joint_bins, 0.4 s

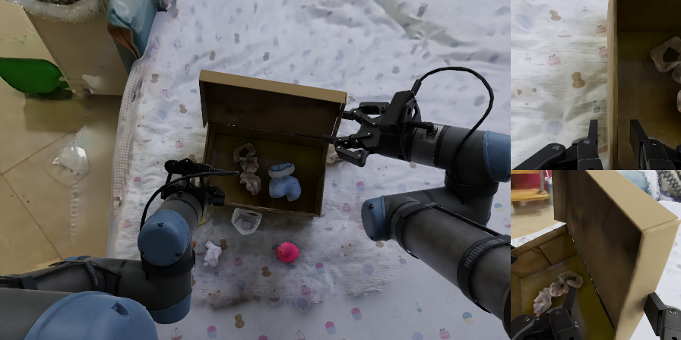R joints -78 -110 -123 18 132 -33, 581 -129 254, 46 78 -43, 88 -46 11, 59. L joints -91 -106 -144 22 90 3, 503 153 111, 67 -2 -74, -7 -100 -4, 30. Camera 118 9 921, 47 2 -88, 5 -100 0

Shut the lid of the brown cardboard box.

130 132 117 138 125 102 174 129 142 123 118 127 129 86
